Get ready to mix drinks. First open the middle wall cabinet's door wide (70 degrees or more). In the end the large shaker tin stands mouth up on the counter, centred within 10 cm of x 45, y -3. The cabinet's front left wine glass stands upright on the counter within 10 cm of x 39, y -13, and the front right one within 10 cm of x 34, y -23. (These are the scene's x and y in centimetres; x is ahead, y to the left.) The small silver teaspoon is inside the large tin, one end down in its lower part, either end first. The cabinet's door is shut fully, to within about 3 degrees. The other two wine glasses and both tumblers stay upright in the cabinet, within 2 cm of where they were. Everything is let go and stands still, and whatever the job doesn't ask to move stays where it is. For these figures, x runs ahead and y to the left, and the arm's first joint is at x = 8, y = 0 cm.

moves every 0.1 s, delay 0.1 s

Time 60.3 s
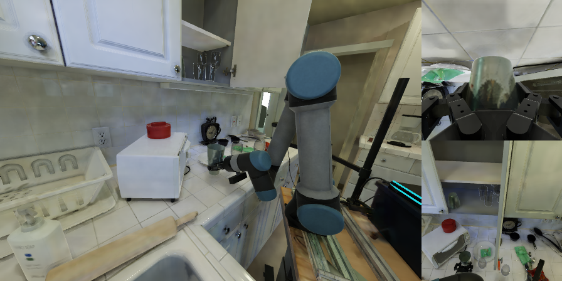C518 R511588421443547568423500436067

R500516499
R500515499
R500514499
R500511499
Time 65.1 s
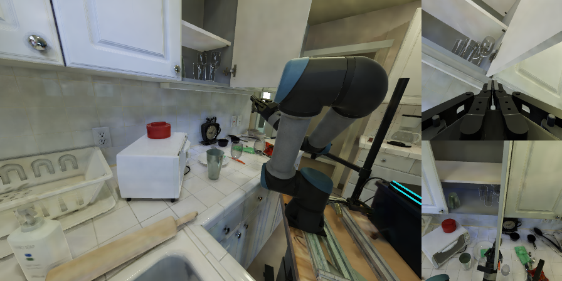C518 R559499455450450570586463535001

R545478510505472540499
R544476507505474537499
R536472502504480528499
R529469498503486519499
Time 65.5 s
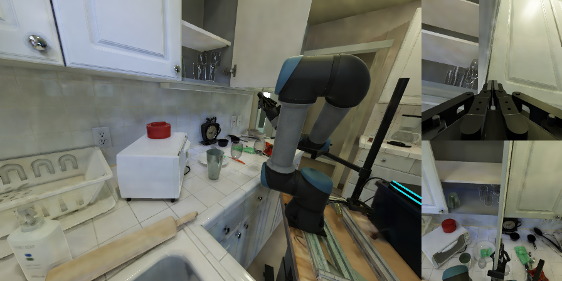C518 R569493457455432558584490554001

R521470496502492512499
R515471495501496506499
R510479496501498503499
R506485498
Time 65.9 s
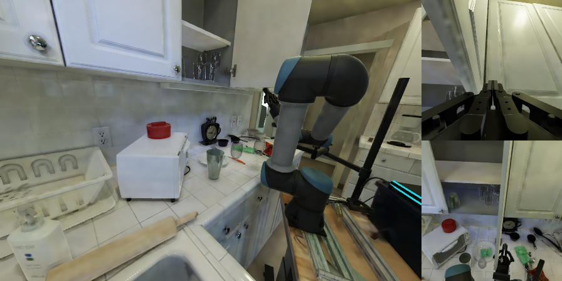C518 R574487456459425553579500561001

R504491499
R502495500
R501497500
R501498500
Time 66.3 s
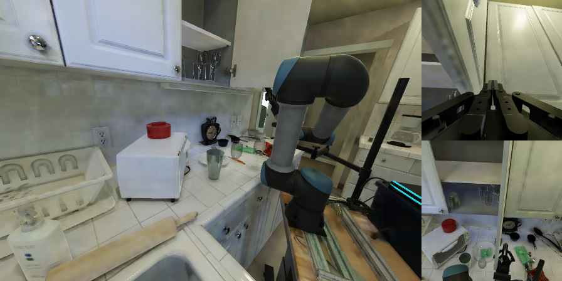C518 R575484456460425552579500562001

hold
hold
hold
hold
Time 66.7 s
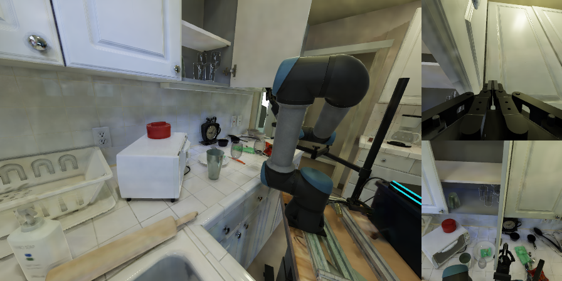C518 R576484456460425552579500561001

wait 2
R495501496
R490501492
R483501487499499500499
R478500483499497499499
R471500480497495498499
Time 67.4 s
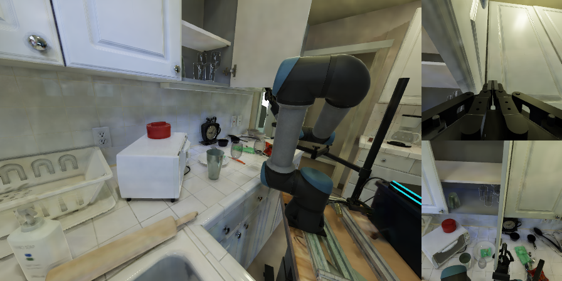C518 R574484454459425552579500561001

R466500478496492497499
R458500476495490496499
R452500476494488495499
R447500477494486495499
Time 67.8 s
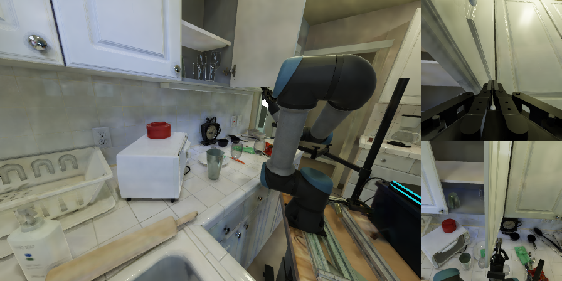C518 R566483449455427552575500566001

R444499479494485494499
R441499483494485494499
R440498486494485494499
R438498491494485493499
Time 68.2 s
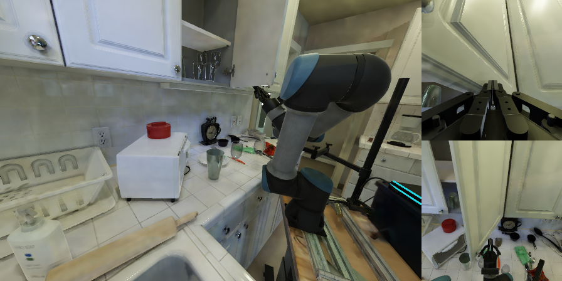C518 R553483444446432549567500574001

R438498494494485493499
R438498499495485493499
R438498503495485493499
R438498508495485493499
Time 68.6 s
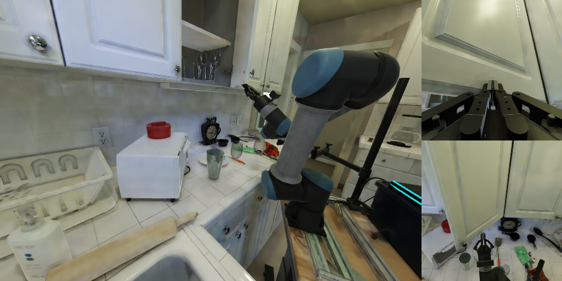C518 R539482443436438545557500582001

R439498512495485492499
R440497517496485492499
R442497520496484492499
R445497524496484492499
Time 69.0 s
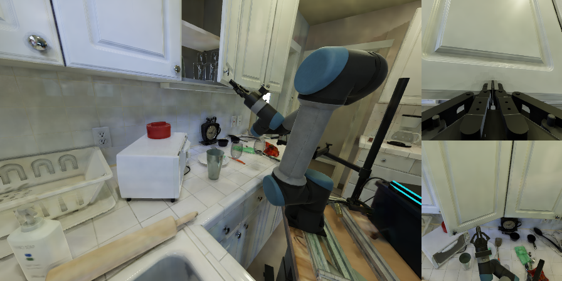C518 R524482445427444539547500588001

R448497527496484491499
R456497526497486492499
R463498525497487493499
R472498520498490495499
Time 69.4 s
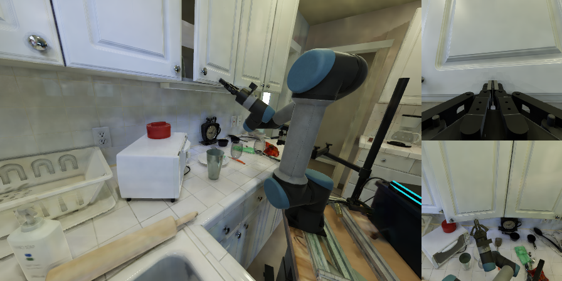C518 R512481451419450530535500594001

R480499515498492496499
R487500510499495497499
R492501505499497498499
R495501503
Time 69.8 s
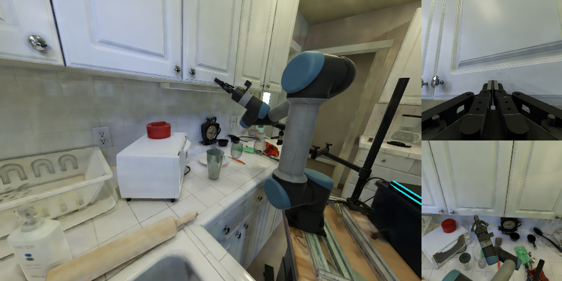C518 R507480455415454525529500596001

R497501501
R498501500
hold
hold
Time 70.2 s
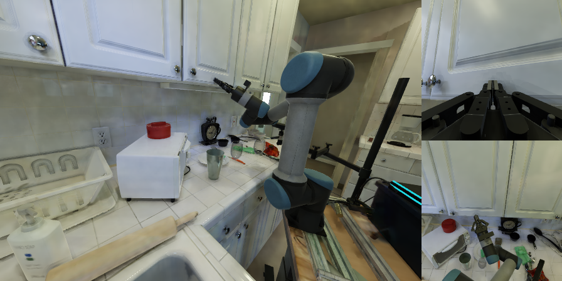C518 R506480456414455525528500596001

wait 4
R506508501498503495499
R512516501496506489499
R522531505493510480540
R531542508490514473540
R536552522487515470540
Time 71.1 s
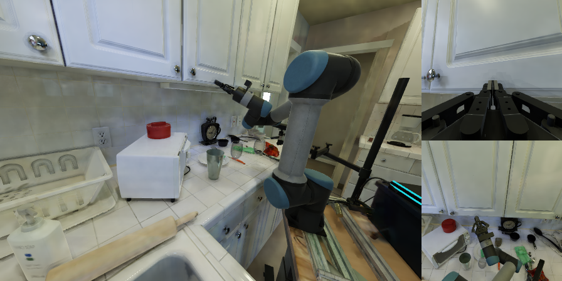C518 R508484457412462529532500595001

R539559534485515468540
R540563546483514469535
R540565554482514470519
R540566558482513471509
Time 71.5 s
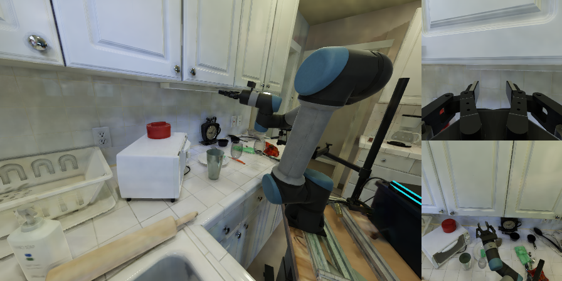C518 R517496464411490544544501590041

R541566560482513472509
R542566560481512471500
R543566560481511471500
R546566558480510470500
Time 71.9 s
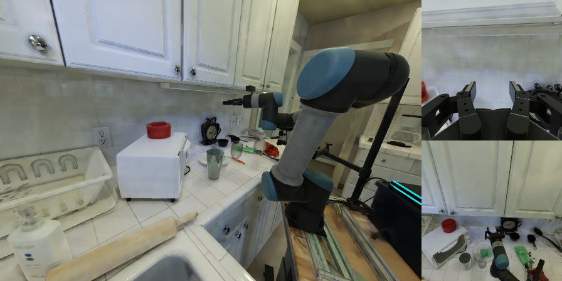C518 R526512479417518553554503584050

R548565557480509470500
R550564554479508470500
R553564553478507469500
R555563551476506469500
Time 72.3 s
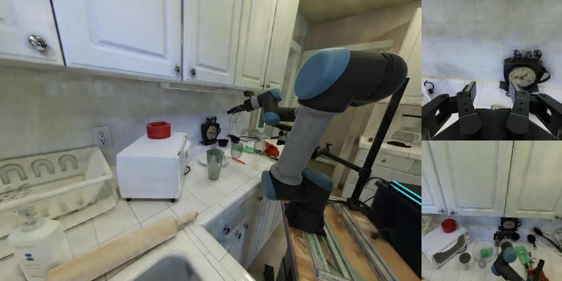C518 R536528493429546553561502579050

R557563550475505469500
R560562548474504469500
R561562546473504469500
R563561545473503469500
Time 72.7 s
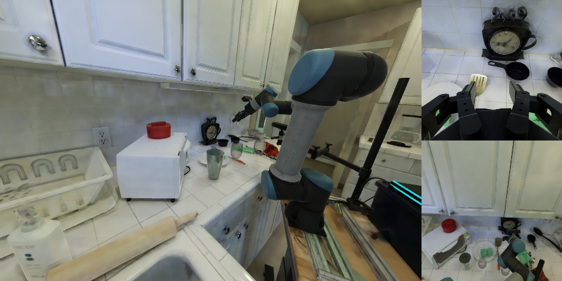C518 R549543506447573544565501576050

R564561544473503468500
R565560543473502467500
R565559543473501466500
R565557542473500465500
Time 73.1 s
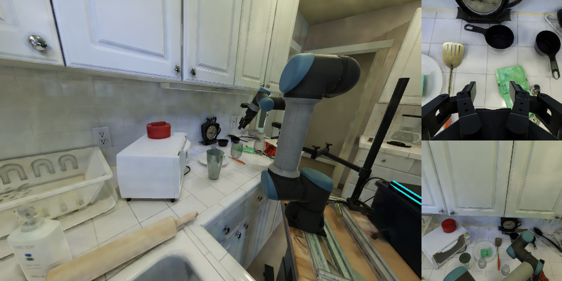C518 R564558517470592526567501574050

R566555541474499463500
R563550538476498464500
R560545536478497464500
R553538531481496468500
